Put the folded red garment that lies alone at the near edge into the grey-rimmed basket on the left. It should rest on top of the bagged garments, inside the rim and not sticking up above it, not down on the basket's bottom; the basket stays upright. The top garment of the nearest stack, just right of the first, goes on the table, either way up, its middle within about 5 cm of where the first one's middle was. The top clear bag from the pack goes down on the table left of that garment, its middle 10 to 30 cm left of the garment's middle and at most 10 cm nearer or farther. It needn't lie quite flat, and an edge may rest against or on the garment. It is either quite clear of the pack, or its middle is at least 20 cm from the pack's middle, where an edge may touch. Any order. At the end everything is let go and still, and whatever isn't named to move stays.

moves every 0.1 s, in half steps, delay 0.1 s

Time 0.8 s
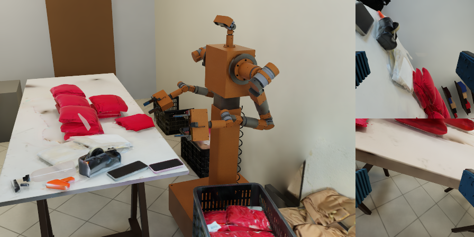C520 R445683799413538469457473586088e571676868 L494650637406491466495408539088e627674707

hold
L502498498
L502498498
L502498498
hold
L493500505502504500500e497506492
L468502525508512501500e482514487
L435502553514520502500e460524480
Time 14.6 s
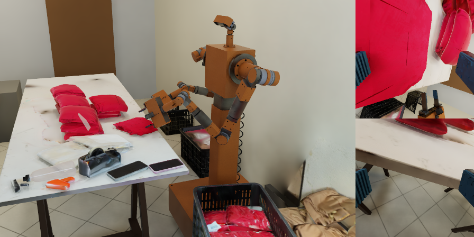C520 R445683799413538469457473586088e571676868 L450668708432552551459415532088e560681672

L537504514502484500500e545516517
L519504507500492500500
L515504508500496500500
L519502507
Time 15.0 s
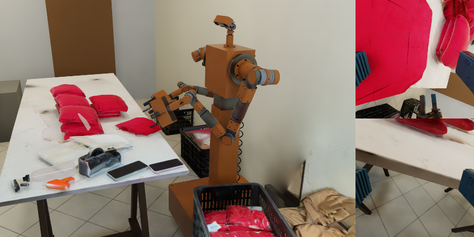C520 R445683799413538469457473586088e571676868 L456668710427552544456414527088e567683676

L519502507500496498500e514506496
L513502504e509506491
L511502504500498500500
L511500504500496500500
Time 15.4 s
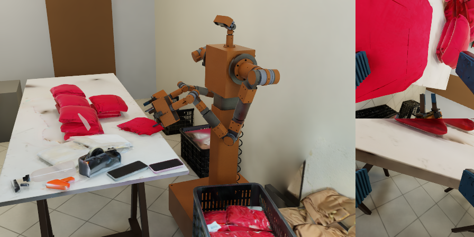C520 R445683799413538469457473586088e571676868 L459668711426552542455415526088e570684677

L511502504
L511502504500498500500e506506489
L509500503e506506487
L504502501
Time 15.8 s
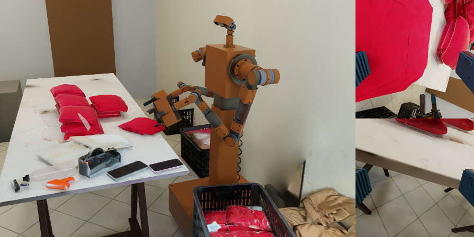C520 R445683799413538469457473586088e571676868 L461668712425552541454415525088e572685677

hold
hold
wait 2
L502482500
L502466500
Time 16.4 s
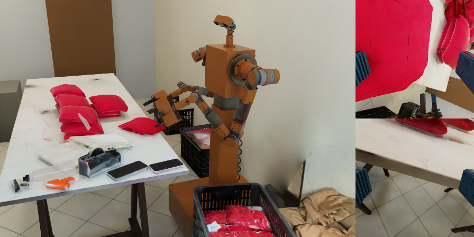C520 R445683799413538469457473586088e571676868 L462669712426553541453415526088e572685677

L528480498
L556500493
L560510495
L548530494505504505490
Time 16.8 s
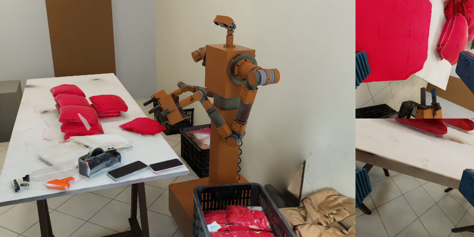C520 R445683799413538469457473586088e571676868 L469666711425553541454415525088e576686676

L540550496510510513490
L531546493505508507500
L515550494506510509491
L504560501511514519491
